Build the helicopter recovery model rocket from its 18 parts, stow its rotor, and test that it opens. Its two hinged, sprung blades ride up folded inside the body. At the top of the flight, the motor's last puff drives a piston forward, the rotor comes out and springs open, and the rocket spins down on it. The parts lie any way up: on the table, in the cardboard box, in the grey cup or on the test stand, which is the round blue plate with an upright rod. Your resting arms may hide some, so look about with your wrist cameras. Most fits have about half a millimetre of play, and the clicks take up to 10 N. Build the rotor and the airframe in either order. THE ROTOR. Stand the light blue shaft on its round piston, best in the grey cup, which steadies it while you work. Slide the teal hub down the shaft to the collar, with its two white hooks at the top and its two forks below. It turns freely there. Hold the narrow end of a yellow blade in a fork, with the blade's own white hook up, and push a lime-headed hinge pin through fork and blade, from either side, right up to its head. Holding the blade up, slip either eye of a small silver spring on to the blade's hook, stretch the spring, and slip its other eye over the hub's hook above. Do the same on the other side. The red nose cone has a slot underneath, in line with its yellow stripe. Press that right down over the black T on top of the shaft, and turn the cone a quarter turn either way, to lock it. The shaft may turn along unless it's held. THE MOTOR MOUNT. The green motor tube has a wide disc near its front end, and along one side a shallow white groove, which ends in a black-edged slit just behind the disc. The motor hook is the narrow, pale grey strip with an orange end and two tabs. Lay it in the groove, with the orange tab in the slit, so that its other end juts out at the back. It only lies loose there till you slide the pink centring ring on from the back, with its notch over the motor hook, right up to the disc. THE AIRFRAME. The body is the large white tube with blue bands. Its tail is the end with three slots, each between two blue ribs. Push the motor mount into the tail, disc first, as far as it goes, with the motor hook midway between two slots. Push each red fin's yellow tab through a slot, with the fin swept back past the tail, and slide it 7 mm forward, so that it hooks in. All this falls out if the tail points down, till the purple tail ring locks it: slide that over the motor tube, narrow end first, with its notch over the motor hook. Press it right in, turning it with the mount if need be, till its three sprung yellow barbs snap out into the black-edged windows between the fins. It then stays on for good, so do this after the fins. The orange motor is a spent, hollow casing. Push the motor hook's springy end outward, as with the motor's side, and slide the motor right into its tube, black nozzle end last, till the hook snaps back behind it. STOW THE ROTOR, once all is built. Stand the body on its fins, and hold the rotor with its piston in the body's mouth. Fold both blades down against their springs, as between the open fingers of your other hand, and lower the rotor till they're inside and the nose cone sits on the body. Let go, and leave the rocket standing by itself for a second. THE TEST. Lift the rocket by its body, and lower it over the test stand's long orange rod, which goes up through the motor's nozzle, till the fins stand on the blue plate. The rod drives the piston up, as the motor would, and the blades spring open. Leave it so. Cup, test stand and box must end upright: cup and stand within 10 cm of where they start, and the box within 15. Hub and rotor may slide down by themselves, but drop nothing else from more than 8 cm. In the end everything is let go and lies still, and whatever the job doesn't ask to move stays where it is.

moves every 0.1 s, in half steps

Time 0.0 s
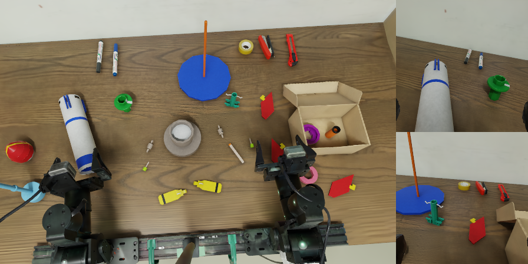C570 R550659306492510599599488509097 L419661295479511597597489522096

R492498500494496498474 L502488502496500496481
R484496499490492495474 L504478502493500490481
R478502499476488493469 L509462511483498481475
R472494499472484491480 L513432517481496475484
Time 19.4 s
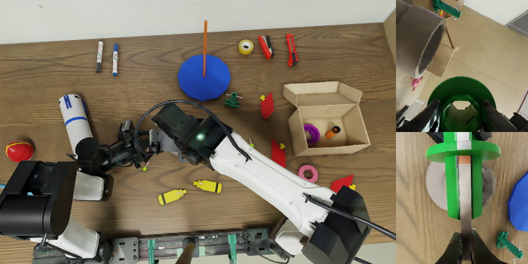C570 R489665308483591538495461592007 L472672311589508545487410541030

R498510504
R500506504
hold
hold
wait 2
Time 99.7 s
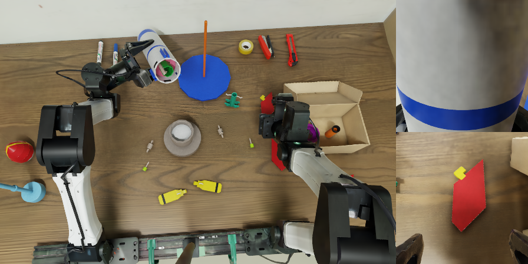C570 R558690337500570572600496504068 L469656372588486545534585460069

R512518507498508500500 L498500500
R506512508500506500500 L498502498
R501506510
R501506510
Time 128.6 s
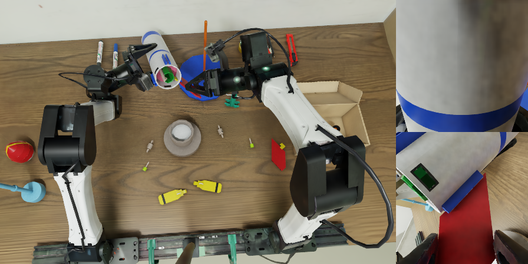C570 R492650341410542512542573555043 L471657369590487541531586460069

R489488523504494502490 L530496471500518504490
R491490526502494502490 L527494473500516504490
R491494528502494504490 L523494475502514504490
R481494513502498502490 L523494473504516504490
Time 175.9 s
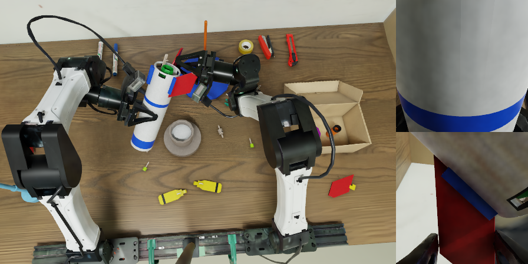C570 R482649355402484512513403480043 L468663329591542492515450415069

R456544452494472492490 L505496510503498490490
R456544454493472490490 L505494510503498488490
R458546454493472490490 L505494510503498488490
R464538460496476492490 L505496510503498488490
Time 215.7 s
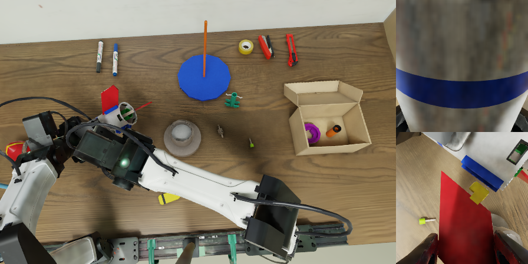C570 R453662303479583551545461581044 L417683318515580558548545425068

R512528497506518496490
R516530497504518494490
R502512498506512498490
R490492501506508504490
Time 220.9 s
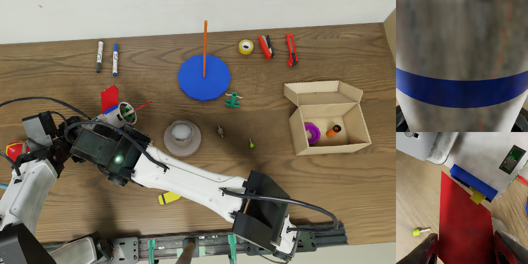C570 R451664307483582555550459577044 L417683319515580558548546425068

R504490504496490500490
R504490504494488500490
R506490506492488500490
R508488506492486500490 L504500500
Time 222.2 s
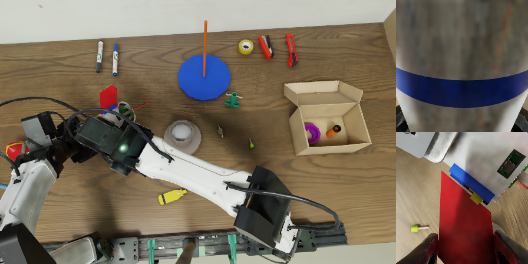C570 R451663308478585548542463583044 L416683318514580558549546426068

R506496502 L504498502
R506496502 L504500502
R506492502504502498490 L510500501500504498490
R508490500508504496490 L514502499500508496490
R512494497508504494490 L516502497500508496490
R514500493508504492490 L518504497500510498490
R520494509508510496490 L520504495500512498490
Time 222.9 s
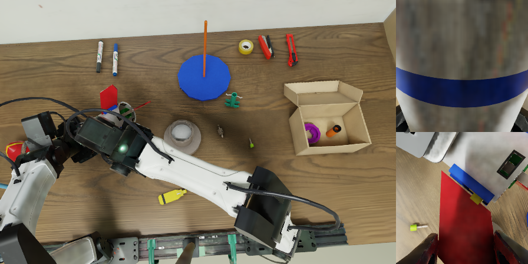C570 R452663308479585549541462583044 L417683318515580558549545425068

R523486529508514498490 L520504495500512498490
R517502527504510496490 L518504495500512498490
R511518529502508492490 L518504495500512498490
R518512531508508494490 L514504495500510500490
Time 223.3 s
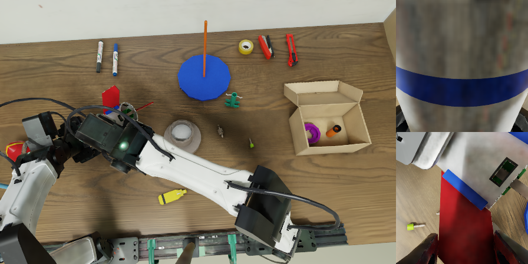C570 R453662310480585549542462582044 L418682319519579558547545424069

R525508527514506495490 L506506494500506502490
R511516521508506494490 L504506496
R501524518500506494490 L508504496
R490524505500504492490 L512500497500506498490
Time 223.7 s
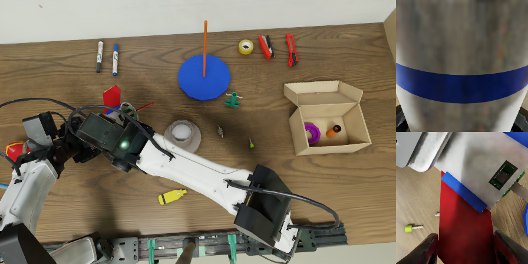C570 R452663310480585549541462583044 L418683318518579558548545424069

R478526493505500490490 L516498499502508496490
R484524491500500498490 L520496501502510496490
R496524496496502506490 L524494501502510496490
R489528485496498506490 L526494501504510494490
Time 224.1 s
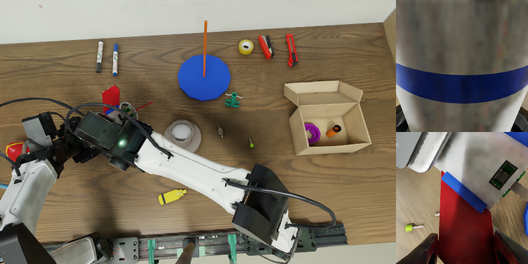C570 R452663310480585548541463583044 L418683318519579558548544424069

R477530471494494506490 L528492501504512494490
R477530475498496498490 L524492501504510494490
R475534483502498492490 L526492503504510494490
R471534482502498492490 L526492503504510494490
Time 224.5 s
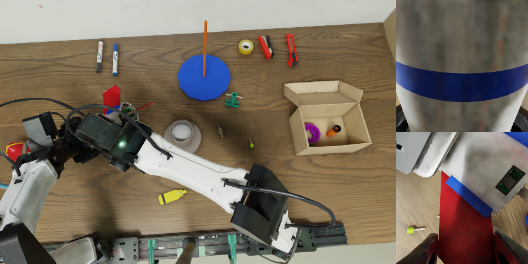C570 R451664310480585548541462583044 L418683318519579558548544424069

R469534482500496494490 L526492501504510494490
R477526489498498500490 L526492501504510494490
R482520493498500504490 L526492501504510494490
R484518495496500506490 L526492501504510494490
R484516493 L522494501502510494490
R486514493498500504490 L518494503502508496490
R488512493 L512496503502506498490
R490510495500500502490 L506496502502502500490
R492510494 L504498502
R492506496 L498500502500500502490
R494504496500500502490 L492500502500498504490
R496500498 L486502501500496506490
R496500498 L486502501500496506490
R496500498 L488502501500496506490
R496500498 L488502501500496506490
R496500498 L488502501500496506490
R496500498 L488502501500496506490
R496500496 L488502499500496506490
R496500496 L488502501500496506490
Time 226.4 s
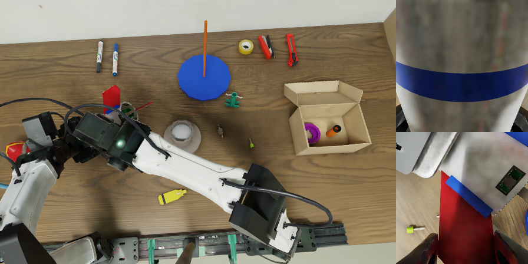C570 R451663310480585548541462583043 L418683319518579559548545425069

R496500496 L488502499498496506490
R496502496 L488502499498496506490
R496502496 L488502499498496506490
L490502499498496504490
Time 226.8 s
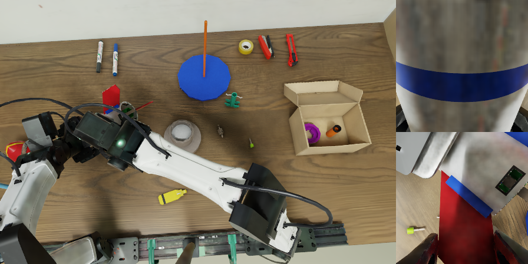C570 R451663310480585548541463583043 L418682319518579559548545425069

L490502499
L492502500
L492502500
L492502500
L494502500
L494502500
L494502500
L494502500
L496502500
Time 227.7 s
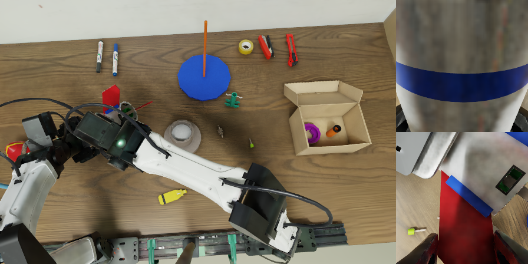C570 R451664310480585548542463583043 L418683319517579559548545425069

hold
R502498500502502498514
R502498500502500498510
R502498500502500498508
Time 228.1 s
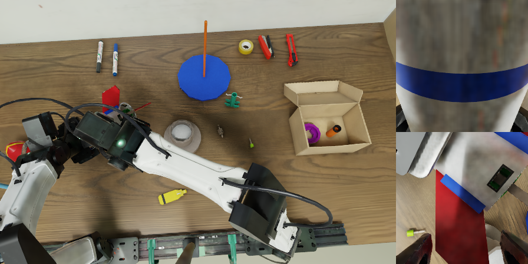C570 R451663311480585549543463582054 L416683318513581558548546425069

L508496504
L512496505502504494490
R502502496 L512496505502504494490
R499486490500498502500 L510496505502502494490
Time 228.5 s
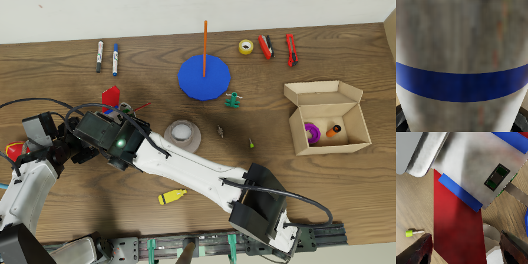C570 R451663311480585549543462582053 L416683318513581558547546425069

R495472484500496504500 L510496505502502494490
R497454478 L506496502
R499432476504498506500 L504498502
R501436484504500508500
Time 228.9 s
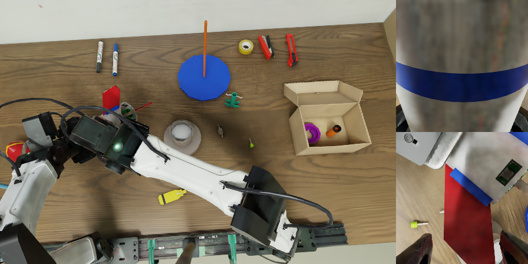C570 R451661307481586548540462583053 L417683318516580558547545425069

R505452490502502508500
R510472497500504504500
R508482498
R504480500
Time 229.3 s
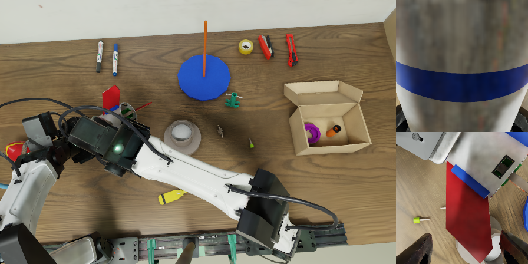C570 R452659306481586548541462583053 L417683318516580558548545425069

R502480500
R502480500
R502480500
R502480500
R502480500
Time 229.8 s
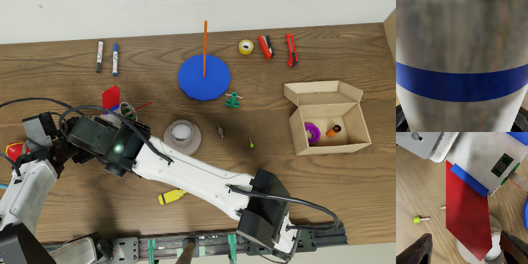C570 R453658306481586548541463583053 L417683318516580558548545425069

R500482502
R500488502
R500496502
hold
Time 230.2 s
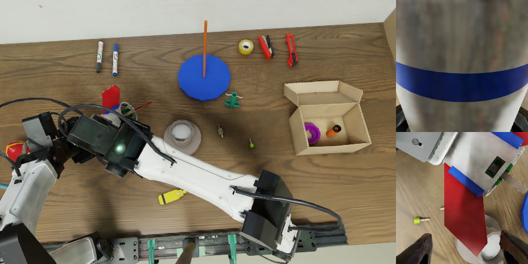C570 R453656306480585549542463583053 L417683318516580558548545425069

hold
hold
R522510509494500498517
R541516516490500493517
R563504521486500497515
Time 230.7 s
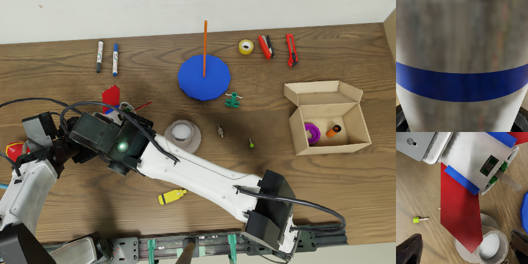C570 R455655308480585548543464583071 L417683318516580558548545425069

R579496526484500499507
R577490522484498501500
R575498522484504503500
R575514526482512503500
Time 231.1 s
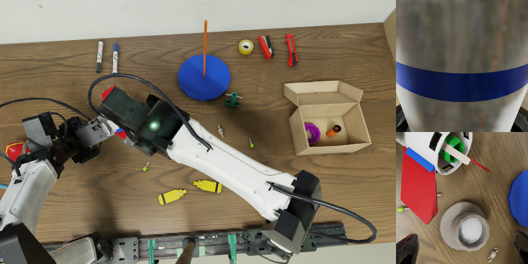C570 R467649314478586546550469581075 L417683318516580558548545425069

R575528528480520501500
R574540532478526501500
R574546534478532501500
R561544525480528501500
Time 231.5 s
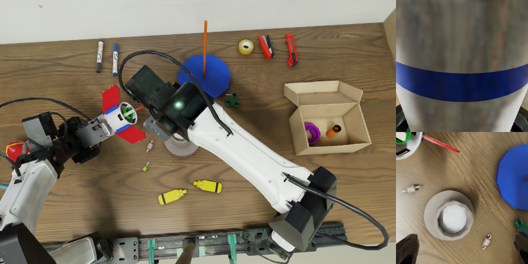C570 R479650322484588544562474574075 L417683318516580558548545425069

R561548525480530501500
R563554525478534501500
R557554521480530501500
R561558521478534501500
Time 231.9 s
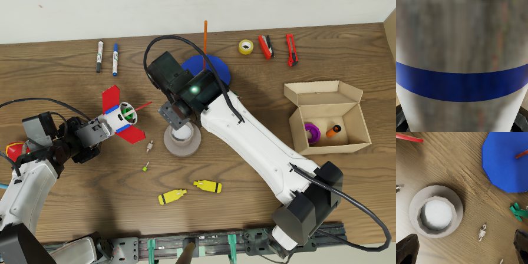C570 R489652328489590542575480563075 L417683318516580558548545425069

R565564521476536501500
R557562517478532499500
R563570515476534499500
R567576516474536499500
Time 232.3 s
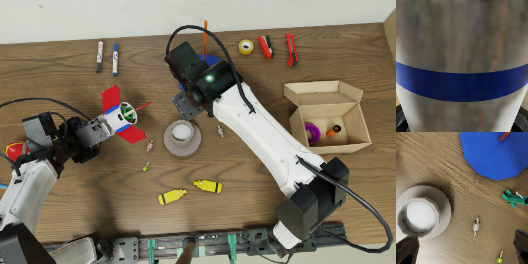C570 R498654333493592540586485549076 L417683318516580558548545425069

R560574511476530499500
R563576511474534499500
R568582510472536499500
R560578507474532499500
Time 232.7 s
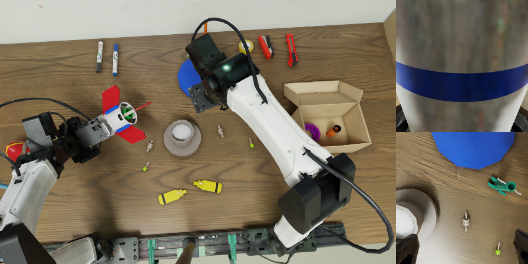C570 R509657337498593536594489533076 L417683318516580558548545425069

R566578503474534501500
R570578502474538503500
R558572499476530501500
R562570497476534503500
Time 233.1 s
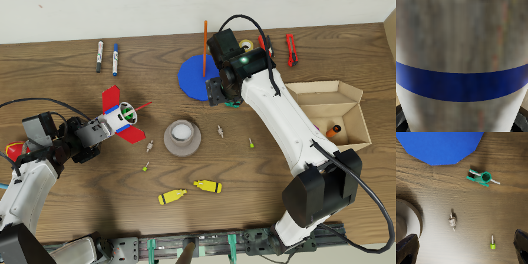C570 R519660340502595532598492516076 L417683318516580558548545425069

R568572496474538503500
R558570493474532503500
R563572491474534503500
R569574488474538505500
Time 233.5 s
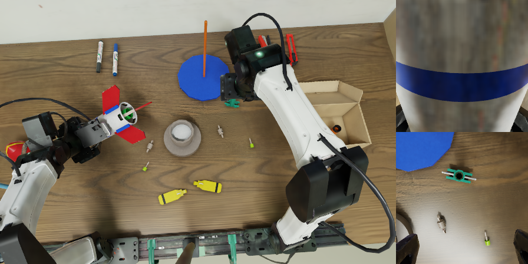C570 R530662341505596528600495498076 L417683318516580558548545425069

R555570485476530505500
R561572483476534505500
R567572481474538507500
R553566483476530505500
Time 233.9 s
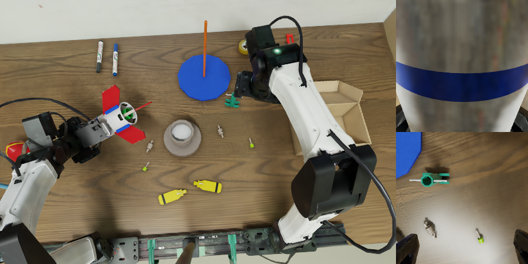C570 R540665342507597523598498479076 L417683318516580558548545425069

R559568479476536507500
R563570475476540509500
R576572470474546509500
R584570468473550511500
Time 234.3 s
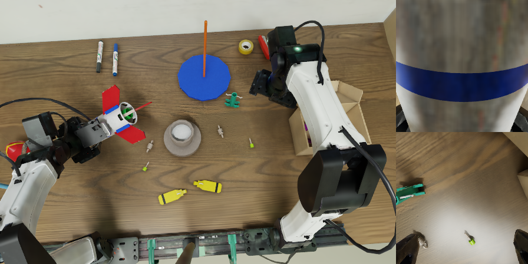C570 R552667341509598518591499459076 L417683318516580558548545425069

R580570462473550511500
R576568460475550513500
R572568456475552513500
R569566453475552515500
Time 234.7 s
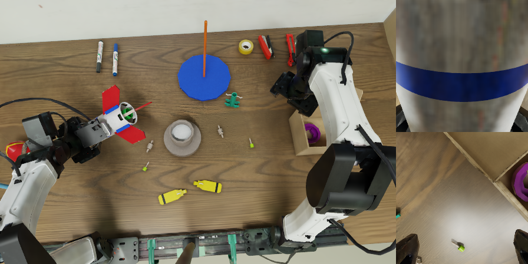C570 R567670337509599512577500436076 L417683318516580558548545425069

R567566451475552515500
R565564449477552517500
R561566445477552517500
R557564443477550517500
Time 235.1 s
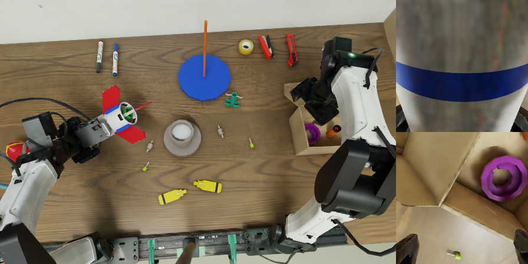C570 R580673332507600506556501417076 L417683318516580558548545425069

R534558454479534513500
R528556457479530513500
R524556457479528513500
R528556455479530513500
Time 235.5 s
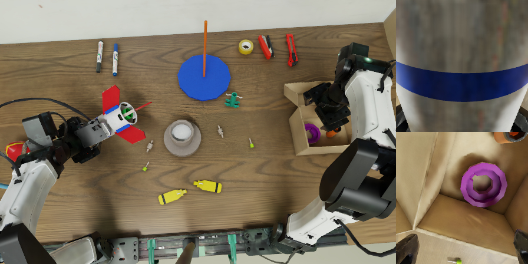C570 R587674328506600504541501409076 L417683318516580558548545425069

R522556457479526513500
R512560465481520511500
R506562470483516511500
R503564472485514511500
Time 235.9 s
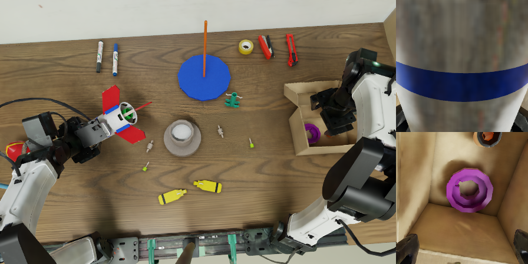C570 R590676325505600501532499405076 L417683318516580558548545425069

R505564476487512509500
R501558478487510509500
R499548486490506507500
R500538494494502506500
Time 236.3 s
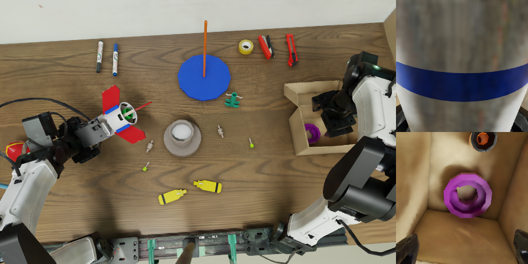C570 R592678325505600502528500404076 L417683318516580558548545425069

R498538492492502506500
R497540488490502507500
R497540488490502507500
R497540488490502507500
R497540488490500507500
R497538488490500507500
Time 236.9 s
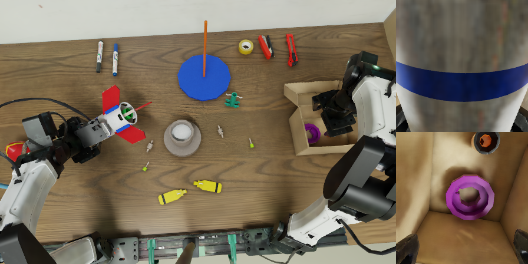C570 R592679325505600501527500404076 L417683318516580558548545425069

R497536486490500507500
R497526488494500506500
R498512494
hold
